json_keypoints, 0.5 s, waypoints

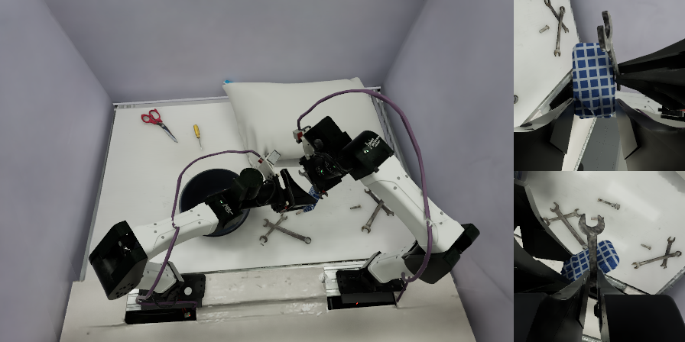R 217 -127 263, 32 20 -93, 53 -85 0, 10. L 187 -97 227, 26 -93 -27, -12 -30 94, 53. Camera -111 41 969, 47 -1 -88, -3 -100 -1
{"right": {"points": [178.6, -151.1, 373.8, 208.8, -114.4, 262.5, 224.6, -140.2, 262.5]}, "left": {"points": [156.0, 14.6, 258.6, 182.7, -107.9, 261.0, 191.5, -85.8, 192.5]}}

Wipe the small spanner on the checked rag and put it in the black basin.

{"right": {"points": [177.6, -151.7, 372.4, 209.4, -119.9, 260.7, 219.9, -136.9, 260.7]}, "left": {"points": [196.5, 46.4, 268.9, 245.0, -63.6, 255.3, 248.0, -54.1, 225.3]}}
